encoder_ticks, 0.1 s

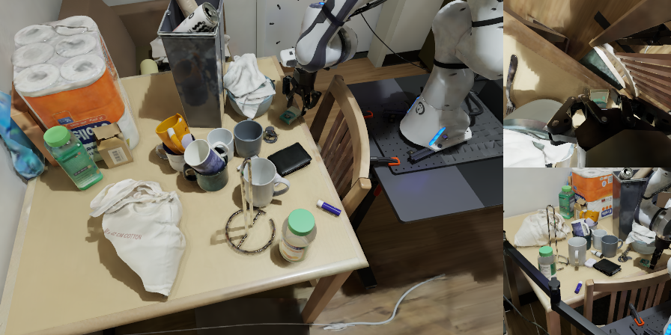R joints 6 13 -26 -151 50 162 -105, 387 -166 14, 13 11 -99, -60 80 1, 57. Camera 692 619 802, -11 -58 -81, -98 19 -1
2118,2193,1752,327,2619,3890,858,57

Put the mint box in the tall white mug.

2117,2194,1752,329,2619,3889,857,18
